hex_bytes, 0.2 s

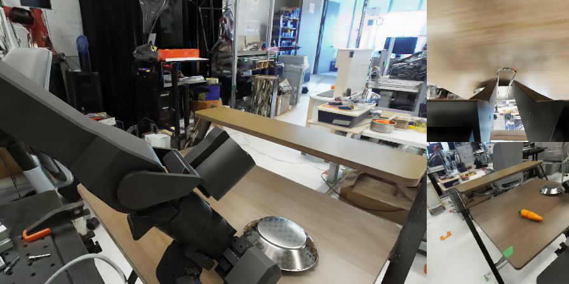R 41 313 293, 48 80 35, -57 -1 82, 18. Camera 349, 0 37 93, 100 0 0

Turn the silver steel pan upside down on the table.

83A80284480786A802EFC
